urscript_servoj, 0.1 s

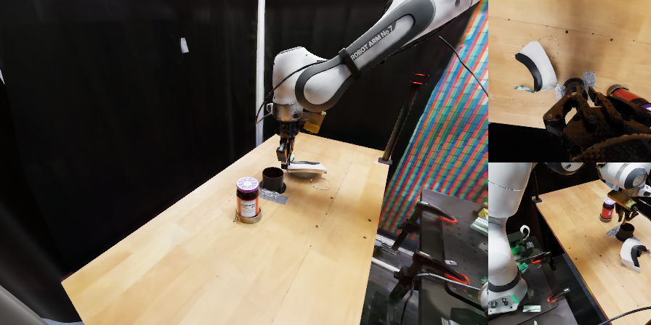R joints 1 27 11 -105 -9 129 3, 619 117 125, -6 -4 -100, -23 97 -3, 26. Camera 351 655 486, 56 -65 -52, -77 -64 -1
servoj([0.0151, 0.4758, 0.1985, -1.8289, -0.1575, 2.2480, 0.0560])
rq_move(180)

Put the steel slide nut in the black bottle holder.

servoj([-0.0050, 0.3577, 0.2192, -2.0078, -0.1295, 2.2667, 0.0251])
